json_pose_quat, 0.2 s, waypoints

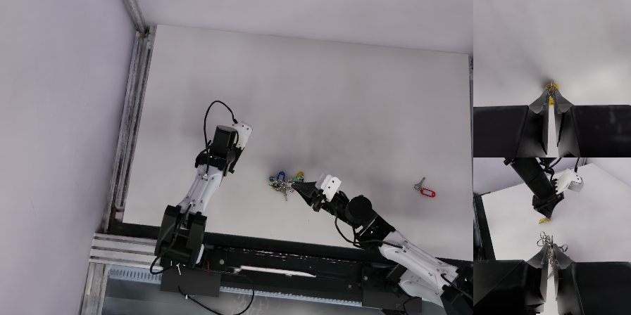R 229 29 203, 45 88 -12, 89 -46 0, 1. L 320 233 42, 43 -21 -88, -42 -91 1, 3. Camera 11 173 1369, 23 3 -97, 11 -99 0
{"right": {"position": [0.229, 0.029, 0.203], "rotation": [0.347, -0.639, -0.389, -0.565], "gripper": 0.001}, "left": {"position": [0.320, 0.233, 0.042], "rotation": [0.057, 0.946, -0.209, 0.240], "gripper": 0.003}}

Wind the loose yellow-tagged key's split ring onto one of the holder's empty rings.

{"right": {"rotation": [0.346, -0.640, -0.389, -0.565], "gripper": 0.000}, "left": {"position": [0.319, 0.233, 0.050], "rotation": [0.057, 0.947, -0.208, 0.239], "gripper": 0.000}}
